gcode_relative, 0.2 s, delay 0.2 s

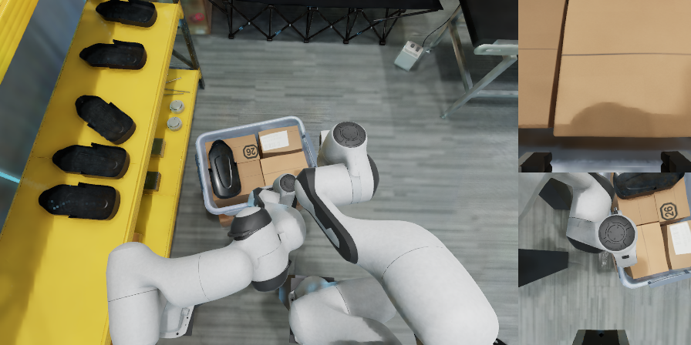R 368 -237 299, 2 -4 -100, 100 5 2, 0. L 449 -123 -157, 21 7 -98, 28 -96 -1, 70. Camera 72 -49 1120, 33 2 -94, 6 -100 0

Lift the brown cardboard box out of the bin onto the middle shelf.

T1 G91 G1 X36.8 Y1.7 Z-5.9 A-4.2 B0.7 C7.7 S0.0
T2 G91 G1 X0.0 Y0.0 Z0.0 A0.0 B0.0 C0.0 S70.2
